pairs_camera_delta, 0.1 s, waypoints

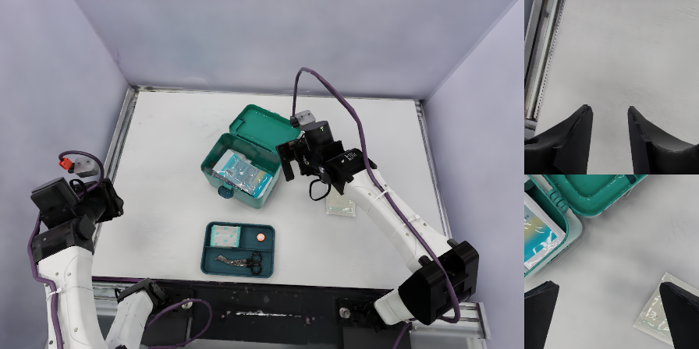R 116 -36 771, -23 -23 94, 93 -35 14, 91. L -403 74 720, -16 -34 93, 97 -21 10, 34. Camera 866, 0 -39 -92

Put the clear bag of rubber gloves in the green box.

R: position x=+56 y=+4 z=+24 rotation rx=-1.7 ry=+6.5 rz=+13.4 grip=+1 | L: position x=+0 y=+0 z=+0 rotation rx=+0.1 ry=+0.4 rz=+0.6 grip=-1
